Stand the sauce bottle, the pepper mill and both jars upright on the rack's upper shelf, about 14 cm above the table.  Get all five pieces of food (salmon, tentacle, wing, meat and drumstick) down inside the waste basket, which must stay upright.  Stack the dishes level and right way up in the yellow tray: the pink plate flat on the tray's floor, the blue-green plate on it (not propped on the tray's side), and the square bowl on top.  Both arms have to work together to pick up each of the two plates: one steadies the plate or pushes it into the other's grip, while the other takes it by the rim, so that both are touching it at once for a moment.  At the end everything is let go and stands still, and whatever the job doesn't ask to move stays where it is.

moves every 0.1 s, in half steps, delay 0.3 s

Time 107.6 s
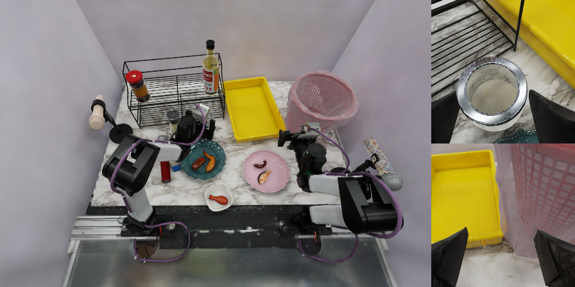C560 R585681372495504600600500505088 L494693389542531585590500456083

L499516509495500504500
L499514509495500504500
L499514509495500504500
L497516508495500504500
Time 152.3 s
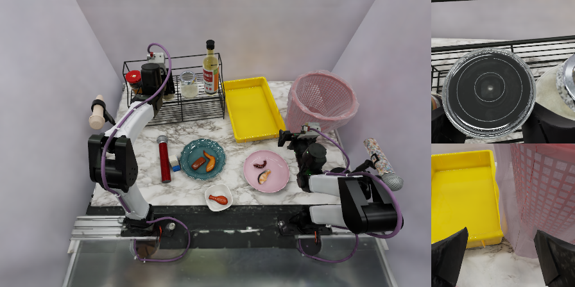C560 R585681372495504600600500505088 L449658416496534594600499505054

L498506503
L499506502
L500506500
L498506499
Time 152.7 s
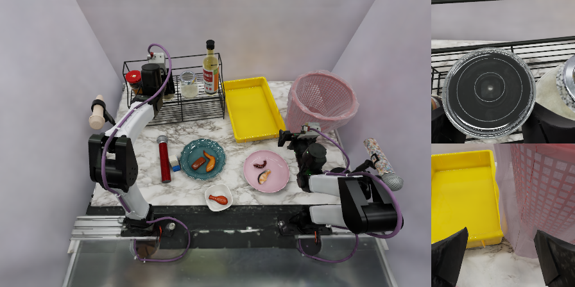C560 R585681372495504600600500505088 L449658417496534594600500505054

L499506497
L499506497
L499506497
L499506497
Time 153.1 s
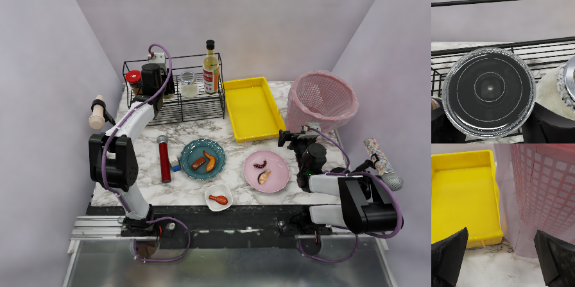C560 R585681372495504600600500505088 L448658417496533594600501504054

L499506497
L499506497
L499506497
L499506497
L499506497
L499506497
L499506497
L499506497
L499506497
L499506497
L499506497
L499506497
L501506498
R496504492494502501472 L499506497498500499520
R490506486489504502472 L501506498498502499520
R480514469477510506478 L501502477498500499519
R473520458466514508500 L502490458
R475530454458518508500 L505474431
R485540458454522508500 L505446414508500498500
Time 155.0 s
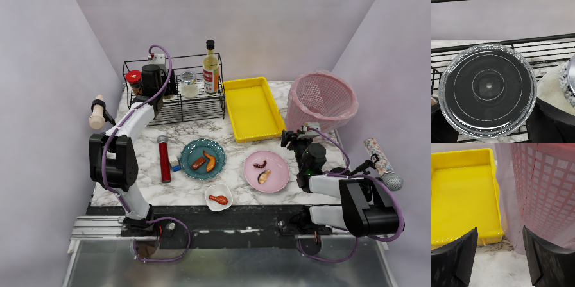C560 R584680370495506600600501505060 L448661416496535594600501504072

R491550460452522507500 L505422407514500497500
R500550468462520503500 L506426437514500497500
R501542467464518503500 L501446438509498497500
R498530467466518504500 L496470435
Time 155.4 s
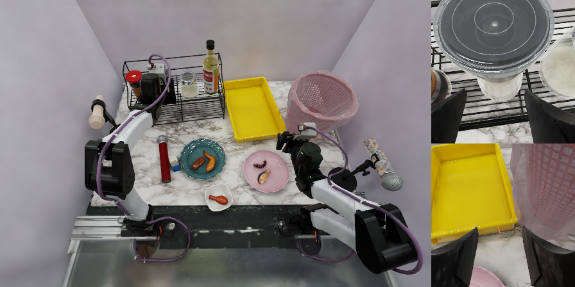C560 R578680365499520598600506500060 L447663405495539592600502504072

R487520465468518505500 L487488415498496499500
R490510472475516505500 L487480429
R493516467473518504500 L481466432504494498500
R497522464471520504500 L472470433502492497500
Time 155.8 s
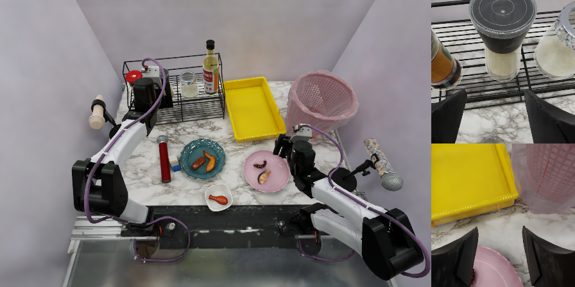C560 R576686360504535594600506494060 L446660394496538592600502504072

R491518460469520503500 L464488418497492498500
R492512468476516503500 L468488433497492498500
R496518466473518501500 L469486431497492498500
R497524462470518502500 L473488429497494498500
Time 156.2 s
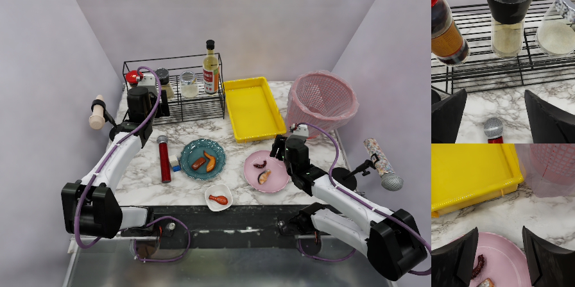C560 R573687356507546589599508488060 L443658383494538592600502506072

R492522458467518502500 L468498416495494497500
R495514465474516502500 L472498431495496497500
R497516462473518501500 L476494431497498498500
R496518459471518500500 L477496429494498498500
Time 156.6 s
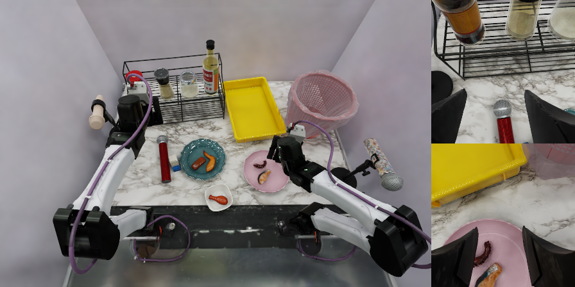C560 R570689352509556582598509483060 L437657372490540591599502510072

R490518454467520499500 L474506417491498499500
R485520447461522500500 L470502412491498499500
R484524438456524502500 L471500413494498498500
R494520448464520500500 L484504441494500498500
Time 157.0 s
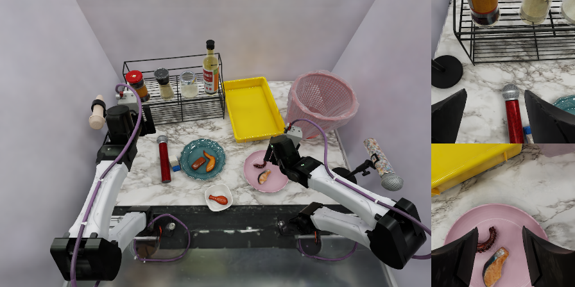C560 R566691347511566574597510477060 L432657361487542590599501514072

R492522440463520502500 L498508467494504498500
R491522438460518502500 L509510489494506498500
R486518445464516503500 L508506498496506499500
R487516448466514501500 L509502501
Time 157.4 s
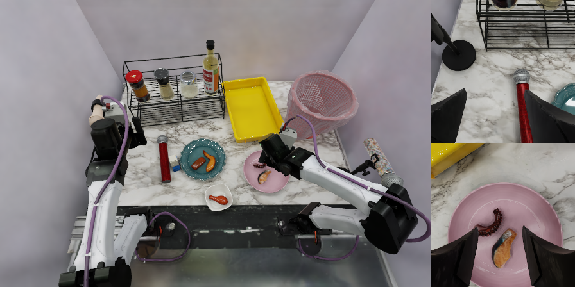C560 R563694342515577562594507467060 L427655350484542589598500517072

R491514448468514500500 L506500502
R492512451471512500500 L506496502
R493510457474510499500 L503494502
R498506463478508500500 L502494501
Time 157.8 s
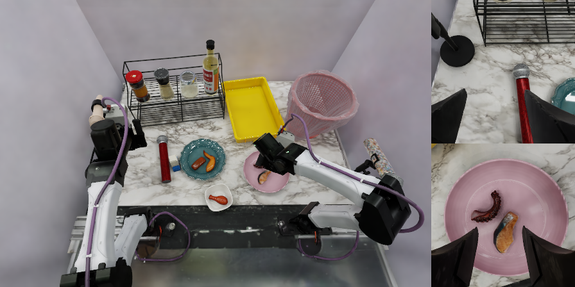C560 R560696337516585549592505461060 L427657350486545588599501516072

R499504466479506498500 L502494501
R498504467479506498500 L502494501
R498504467481506497500 L502492501
R496506466479506496500 L502494501
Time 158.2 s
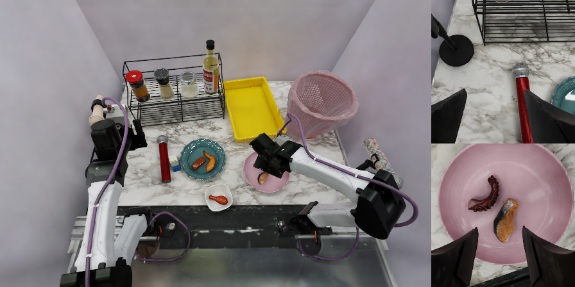C560 R558698333516590541590504457060 L428657350486545588599501515072

R501504469483504496500 L502492501
R504500476486504496500 L501494503
R507498478489502495500 L499494502
R508498481492502494500 L499494502
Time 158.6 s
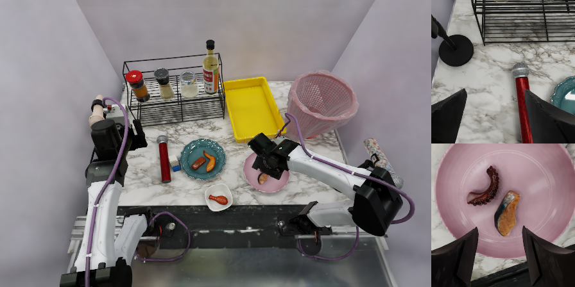C560 R556699331515592536589503454060 L428658350487545588599501515072

R508496484492502494500 L499494502
R508496484493500493500 L499494502
R509498487493500493500 L499494502
R508500488494500494500 L499496502
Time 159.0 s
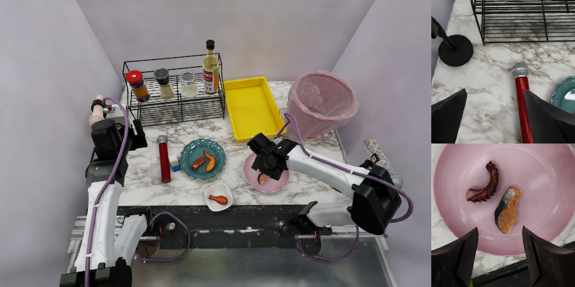C560 R556699331515593535588503453060 L428657350487545588599501515072

R507502493
R505500496
hold
hold
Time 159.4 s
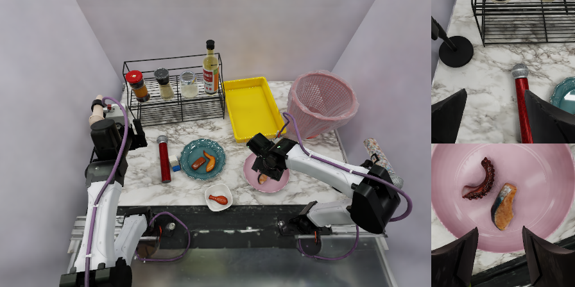C560 R557698329518593532588499453060 L428657350487545588599501515072

R498500503
R498500503
hold
hold
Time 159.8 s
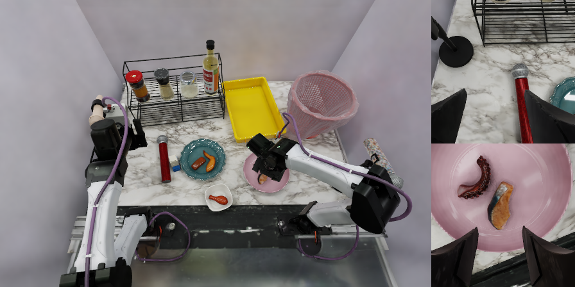C560 R557698328518593531588498453060 L428657350487545588599501515072

R499500504
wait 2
R501502506502494501500
R503506507502490501500
R503520509502484501500
R505534511500478500500
R506548506500482500500
R508556498498486499500
R507554497497492501500
R504542498497494501500
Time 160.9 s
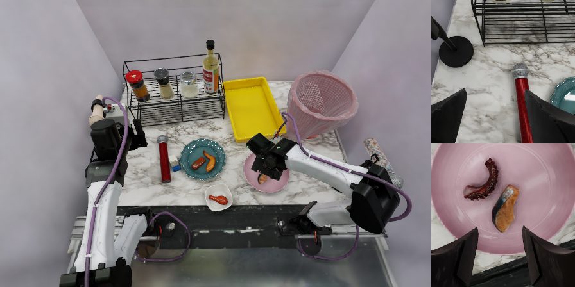C560 R556700330515593534592500460060 L428657350487545588599501515072

R504536498
R505532496
R507536493
R508536491
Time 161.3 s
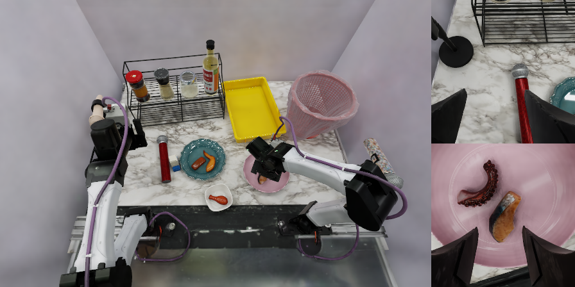C560 R556705331515593535593499462060 L428657350487545588599501515072

R508536491
R508534491
R509528489
R509522489
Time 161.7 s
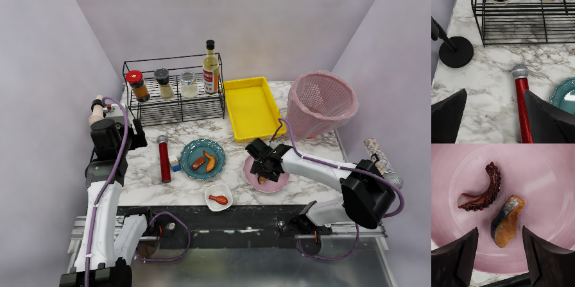C560 R556708331515593535593499462060 L428657350487545588599501515072

R509518489
R511516491
R512518489
R509514489
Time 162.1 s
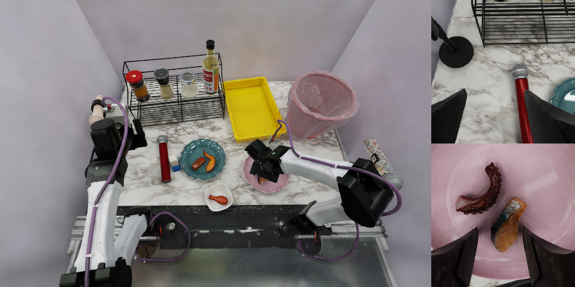C560 R556710331514593535593500462060 L428657350487545588599501515072

R508512491
R508512491
R508512491
R508506491496500499489
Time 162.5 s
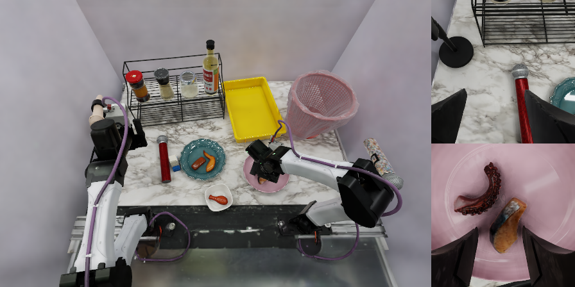C560 R556710331514593535593500463060 L428657350487545588599501515072

R508502491496500499489
R508502491496502499460
R506502492496500499460
R506502492496500499460
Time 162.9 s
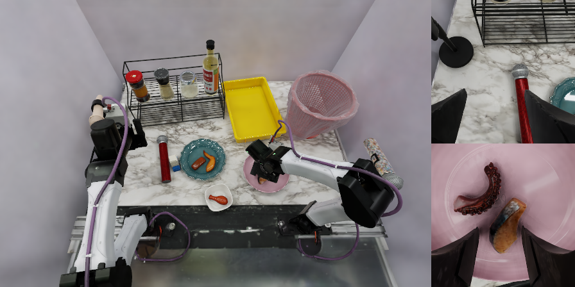C560 R556710331514593535593500464051 L428657350487545588599501515072

R506502492497500498463
R506502492497500498463
R506502492497500498463
R506482492
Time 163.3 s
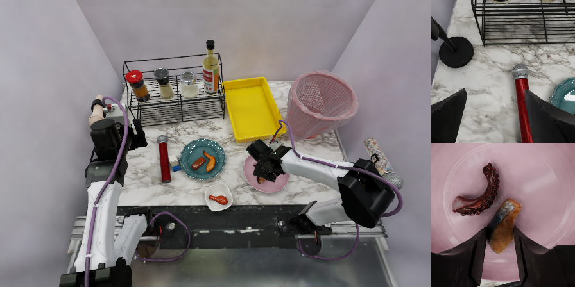C560 R556710331514593534593500464038 L428657350487545588599501515072

R504460491
R508418498
R511378509502500501490
R523350534511498502490
R545344545514496500490
R568358546513492494490
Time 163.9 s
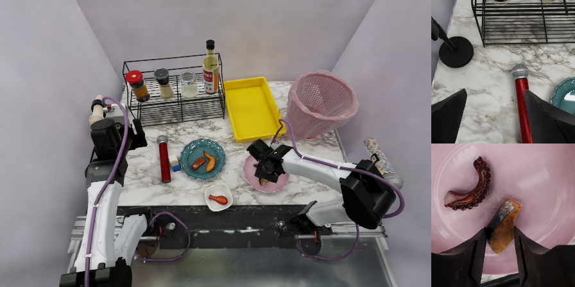C560 R558705329516594531593497464038 L428657350487545588599501515072

R581366545511490491490
R581368547511486491490
R576366551513484492490
R576368556514484493490
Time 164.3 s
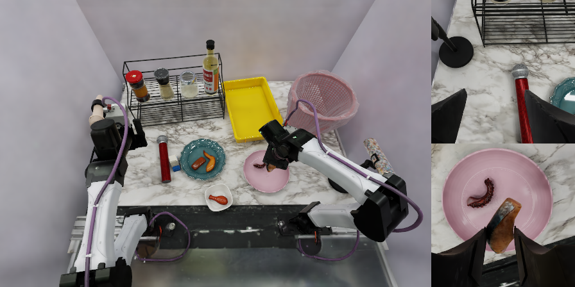C560 R566684338515592538592501462038 L428657350487545588599501515072

R574372559516482494490
R576384570516482494490
R576396580516480491490
R566418581514480493490
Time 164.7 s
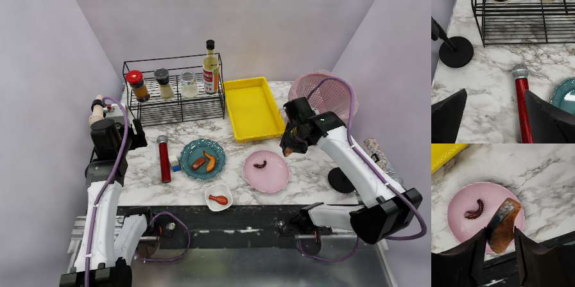C560 R578666347516588544593501464038 L428657350487545588599501515072

R556432578514480493490
R547438577515482496490
R528448559514484497490
R530450566517486497490
